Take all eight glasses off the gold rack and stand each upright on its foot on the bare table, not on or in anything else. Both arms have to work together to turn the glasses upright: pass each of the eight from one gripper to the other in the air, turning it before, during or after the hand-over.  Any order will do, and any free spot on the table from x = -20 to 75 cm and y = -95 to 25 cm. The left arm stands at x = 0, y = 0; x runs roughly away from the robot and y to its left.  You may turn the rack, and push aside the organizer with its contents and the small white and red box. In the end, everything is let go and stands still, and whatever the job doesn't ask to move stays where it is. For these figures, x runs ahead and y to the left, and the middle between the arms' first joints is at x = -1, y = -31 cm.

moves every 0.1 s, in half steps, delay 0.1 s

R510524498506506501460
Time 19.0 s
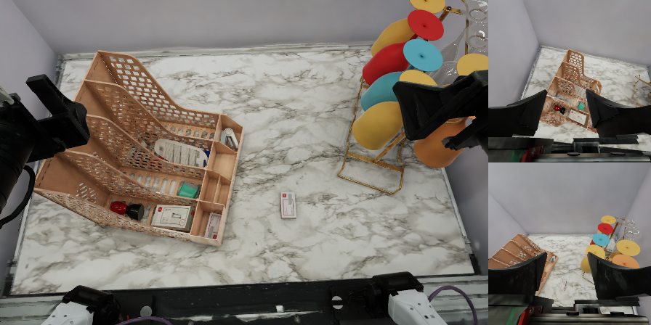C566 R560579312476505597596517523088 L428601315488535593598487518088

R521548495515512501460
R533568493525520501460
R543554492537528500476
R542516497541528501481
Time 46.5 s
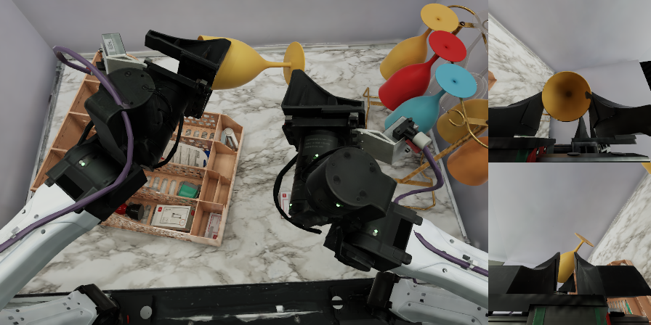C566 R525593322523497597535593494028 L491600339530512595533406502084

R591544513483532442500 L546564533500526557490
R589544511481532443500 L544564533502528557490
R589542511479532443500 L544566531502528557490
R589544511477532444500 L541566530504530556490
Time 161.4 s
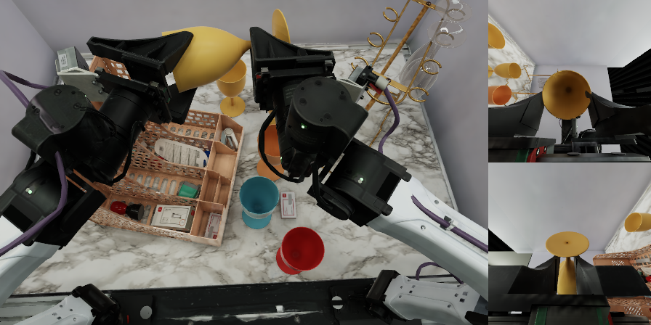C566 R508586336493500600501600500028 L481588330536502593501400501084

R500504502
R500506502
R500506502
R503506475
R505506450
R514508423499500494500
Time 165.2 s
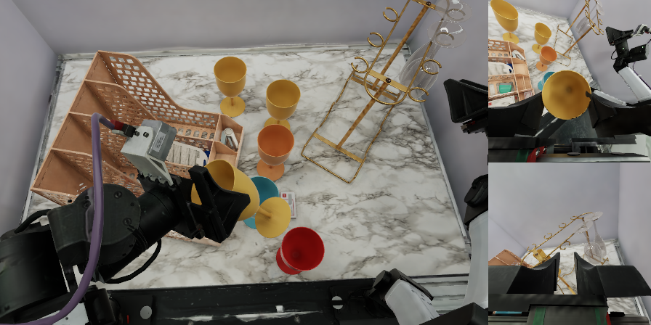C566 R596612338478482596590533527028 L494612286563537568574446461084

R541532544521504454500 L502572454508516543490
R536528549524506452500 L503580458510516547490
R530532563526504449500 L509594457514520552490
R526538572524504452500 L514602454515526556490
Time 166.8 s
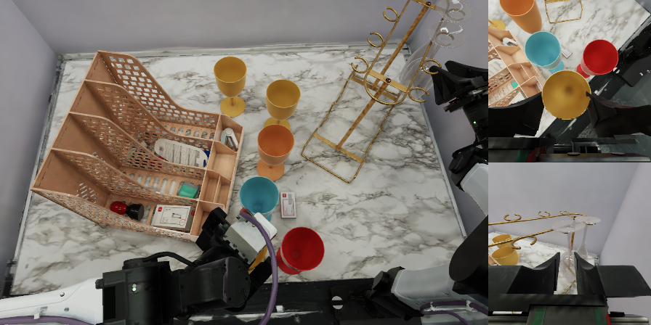C566 R601625358466478591594494533028 L502654272556562555571499430084

R506500501 L501530496
R504502501 L499528496
L499528496
L499528496
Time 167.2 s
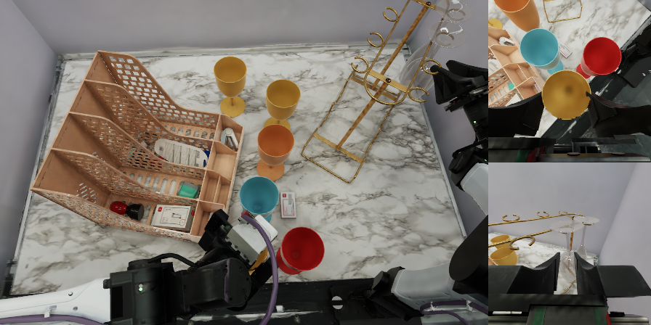C566 R602625358467477592595494532028 L503657273556561555571498430084

L497526497
L497522497
L495516495
L497512495501504506490
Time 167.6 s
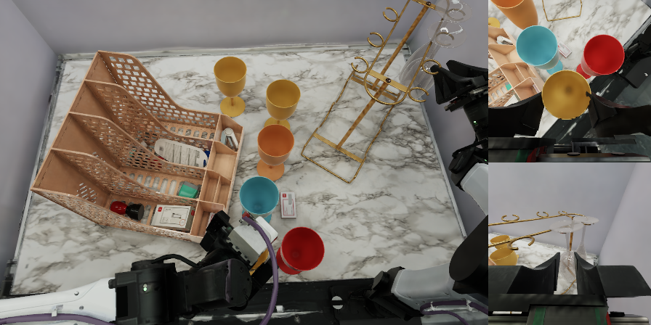C566 R602625358468477592595494532028 L503660273557561555571498429084

L494512493501504506490
L494514493499502506490
L492514493499502506490
L493512495499502506490
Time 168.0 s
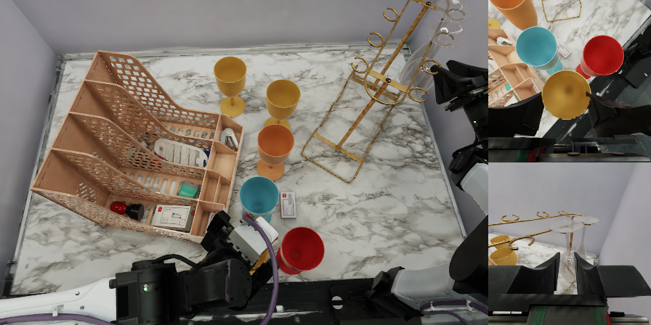C566 R602625358468477592595494532028 L504660273557561555571498429084

L493510495
L495508495
L495506495
L495506497
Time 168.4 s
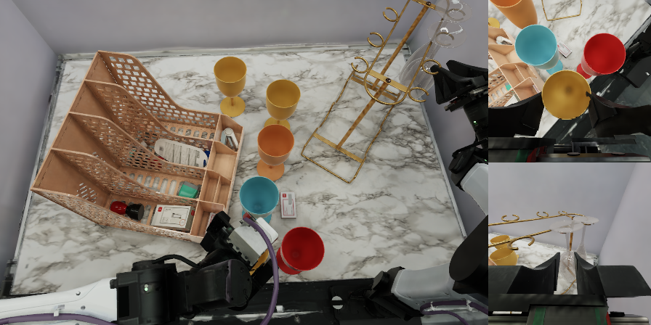C566 R602625358468477592595494532028 L503660273556561555570499429084

L496504499
hold
hold
hold
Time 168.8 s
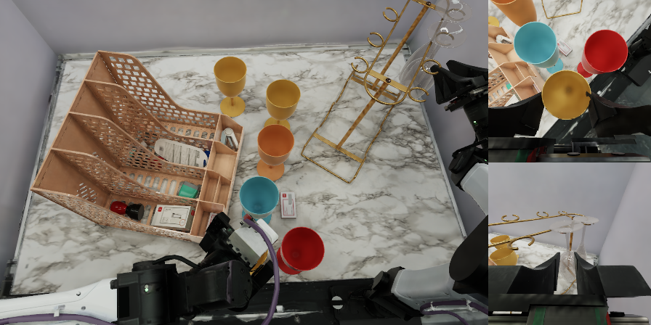C566 R602625358468477592595494532028 L503661272556562555570500429084

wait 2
R497502515500498500500 L502506500
R494502528500494500500 L502512500
R494500530 L502512500
R486500530500494498500 L504510501
R481496525502494498500 L509504502501500494490
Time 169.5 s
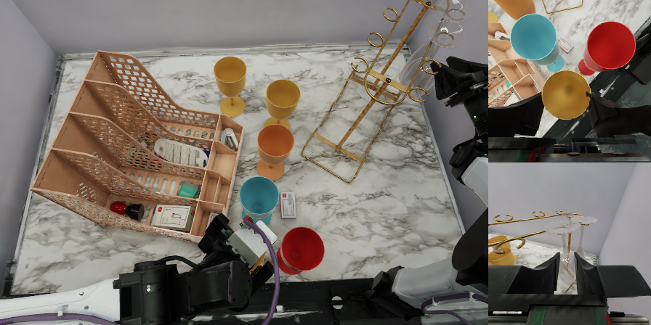C566 R603626362467478592594495533028 L501664272554564555570502429084

R481496525502494498500 L511504502501500494490
R488498519 L508504500
R489502517502496500500 L504504501
R489500515 L504504501
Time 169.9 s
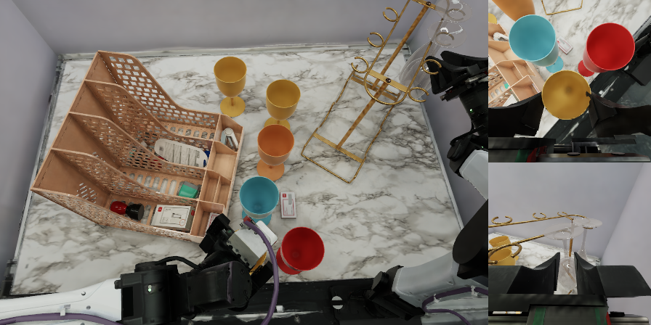C566 R601626365464478591593495535028 L502664272555563555570501429084

R486498520502496498500 L502504500
R484494518503494497500 L502504500
R485490516503496497500 L502504500
R490494510
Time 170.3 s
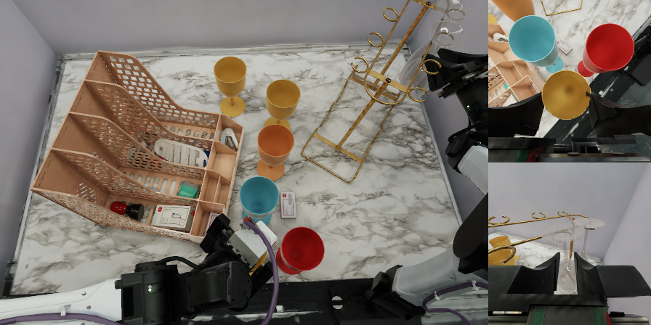C566 R600626367463478590593495537028 L503664272556562555570501428084

R491496506
R493498504
R493498504
R493500504
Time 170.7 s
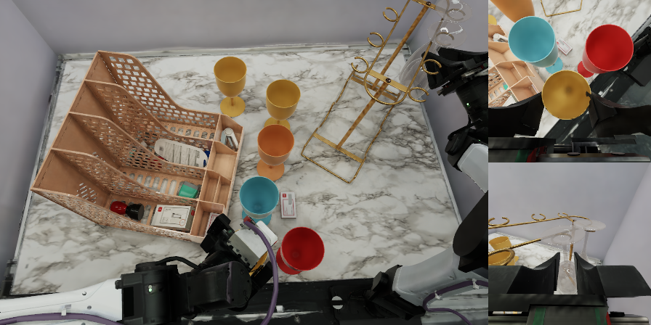C566 R600626368462477590592494538028 L503664272556562555570500428084

R493500504
R495498503
hold
hold
hold
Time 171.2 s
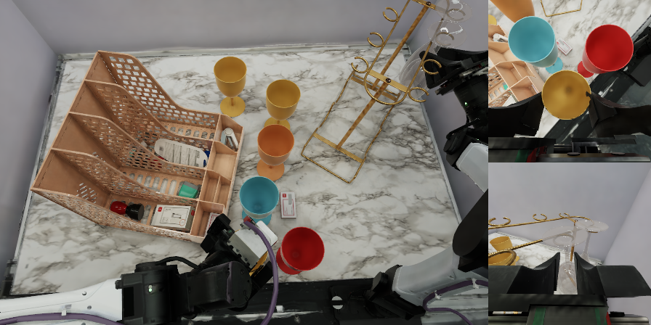C566 R599625368461477589592494538028 L503664272556562555570500428084

hold
hold
R500500500500500500472 L498502500500500500514
R500500500500500500472 L500502500500500500505
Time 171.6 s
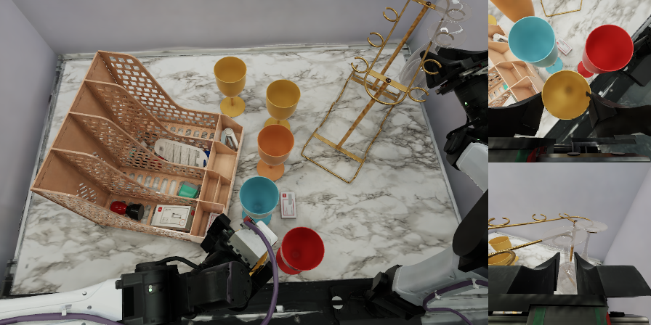C566 R599625368462477590592494538024 L503664272556562555570500428084

R500500500500500500482 L500502500500500500505
R500500498500500500492 L500496500
R500500498500500500492 L503484503
R500500500500500500492 L503482503
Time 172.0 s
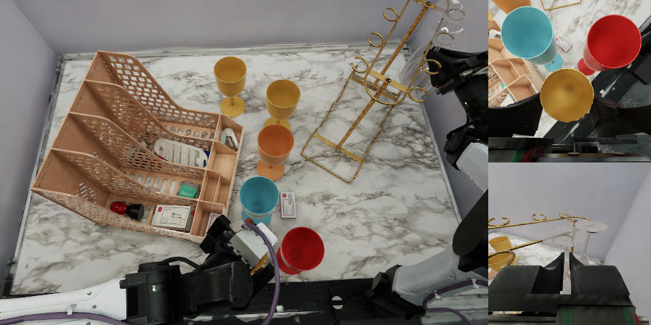C566 R599625369462477590592494538009 L502667272555564554570501428087

L500456500
L498430498
R502494491 L495402495
R505488485502502500492 L496386493503498493500
R504486483 L492406493
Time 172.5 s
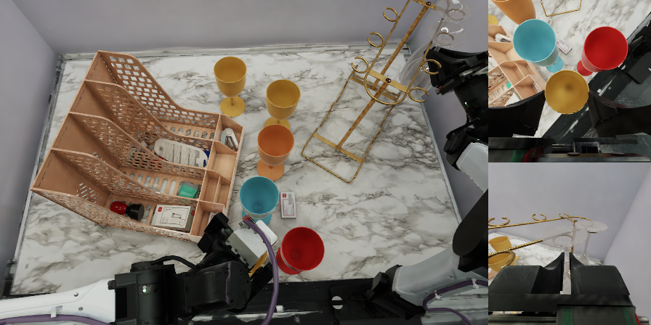C566 R599625369462477590592494538009 L503656271557562554569499428087

R512478479505504497492 L483420498497488495500
R517468476507506496492 L478428503494480491500
R523460472509508496492 L481434508490470482500
R528452469511510493492 L485436514490464472500
